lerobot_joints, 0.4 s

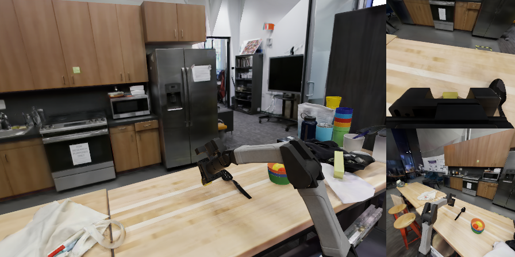R joints 17 117 99 -21 5 4, 532 147 53, 76 14 -63, 18 -98 0, 25. Camera -213 547 572, 87 -41 -29, -44 -90 -6
{"j1.pos": 16.6, "j2.pos": 117.2, "j3.pos": 98.6, "j4.pos": -20.7, "j5.pos": 4.9, "j6.pos": 4.1, "grip.pos": 34}

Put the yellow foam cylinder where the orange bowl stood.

{"j1.pos": 17.9, "j2.pos": 119.4, "j3.pos": 94.3, "j4.pos": -10.1, "j5.pos": 2.2, "j6.pos": 1.8, "grip.pos": 0}
